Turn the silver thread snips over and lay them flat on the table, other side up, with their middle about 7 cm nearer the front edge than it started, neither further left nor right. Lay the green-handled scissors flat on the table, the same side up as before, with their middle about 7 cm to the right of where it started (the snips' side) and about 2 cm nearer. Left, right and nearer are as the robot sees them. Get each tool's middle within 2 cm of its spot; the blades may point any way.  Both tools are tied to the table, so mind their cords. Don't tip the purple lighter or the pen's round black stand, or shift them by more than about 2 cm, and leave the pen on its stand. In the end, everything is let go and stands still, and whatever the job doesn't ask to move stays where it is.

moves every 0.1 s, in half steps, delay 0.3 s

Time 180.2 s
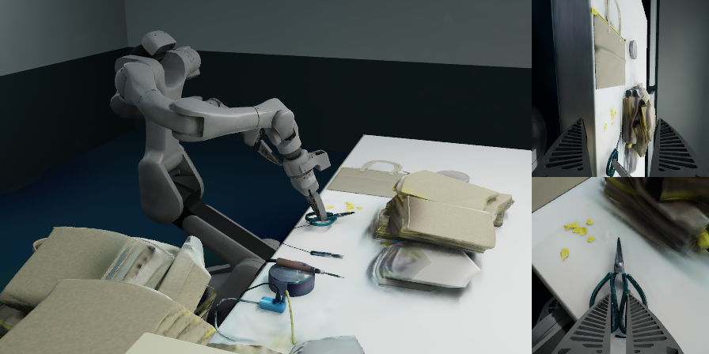C520 R542699688539591517540500408023e443614636 L519668774586538467536408486119e361627817

R497512492e493492492
R504500492
R504500494
R501506497
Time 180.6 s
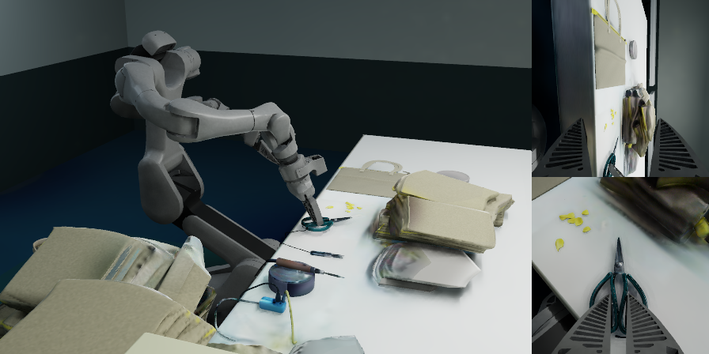C520 R540702685538591517540500408023e441614634 L519668774586538467536408486119e361627817

R502508499
R503510501
R503510501
R502508499
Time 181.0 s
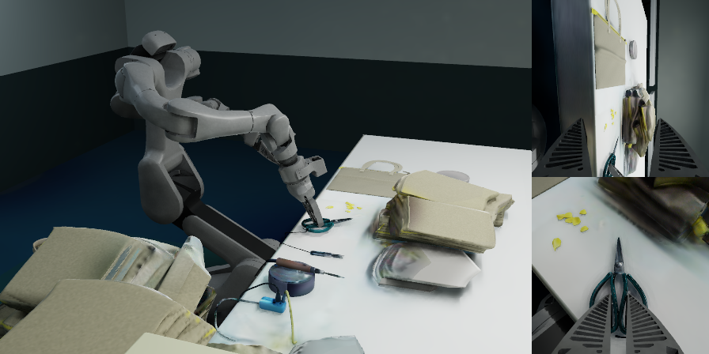C520 R540702684539591517540500408023e440613633 L519668774586538467536408486119e361627817

hold
hold
hold
hold
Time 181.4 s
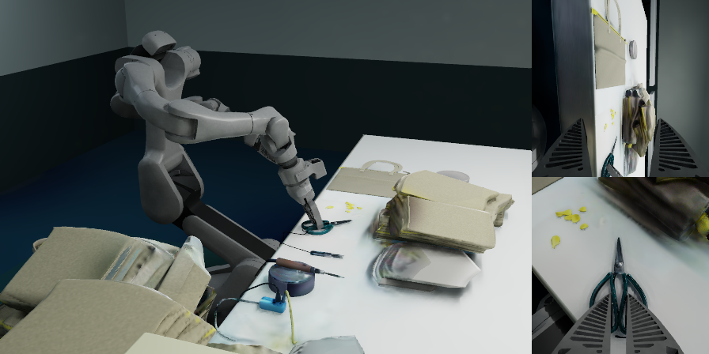C520 R540704685539591517540500408023e440614633 L519668774586538467536408486119e361627817

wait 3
R500498500500500500519
R500498500500500500519
R500500500500500500511
R500500500
hold
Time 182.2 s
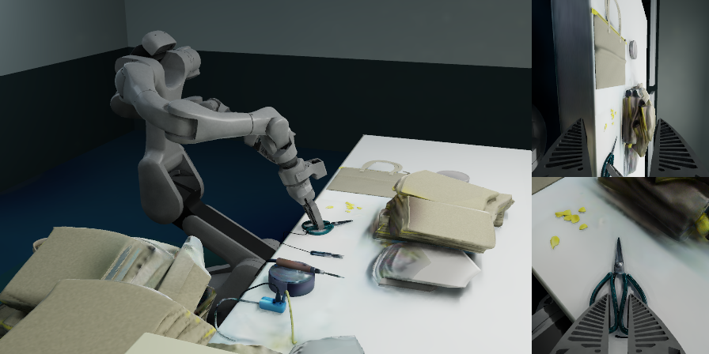C520 R540704685539591517540500408035e440614633 L519668774586538467536408486119e361627817

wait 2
R500464500
R499430498
R495430470499512498500
R489452445497524499500
R489474453498520501500
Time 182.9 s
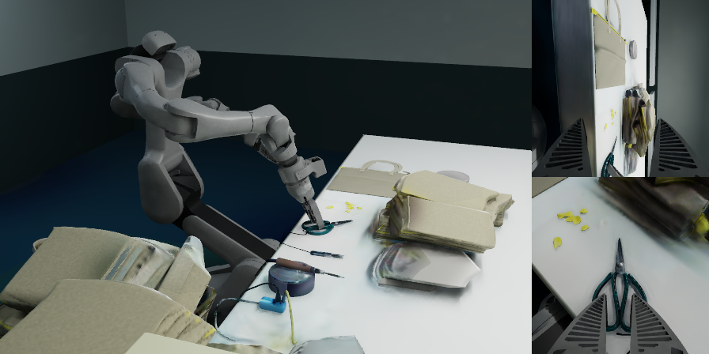C520 R540698685538591517539501408040e439612632 L519668774586538467536408486119e361627817

R493484451499520498500
R487492439501528497500
R485498448501524497500
R485500446500524500500
